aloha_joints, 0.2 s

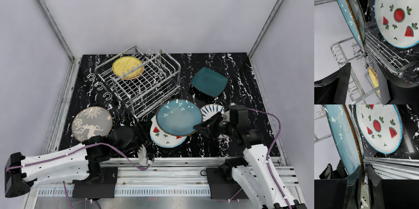R joints 8 39 31 -38 -33 64, 176 -157 172, 50 61 -62, -43 -44 -79, 6. L joints -68 46 29 -13 -9 86, 168 59 194, 47 -74 -48, -24 42 -88, 44. Camera -169 11 963, 50 1 -86, 0 -100 -1
[-1.191, 0.805, 0.508, -0.220, -0.154, 1.504, 0.50, 0.145, 0.682, 0.541, -0.663, -0.578, 1.119, 0.07]

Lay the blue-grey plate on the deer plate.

[-1.175, 0.859, 0.508, -0.088, -0.109, 1.510, 0.51, 0.143, 0.676, 0.538, -0.495, -0.543, 1.136, 0.00]
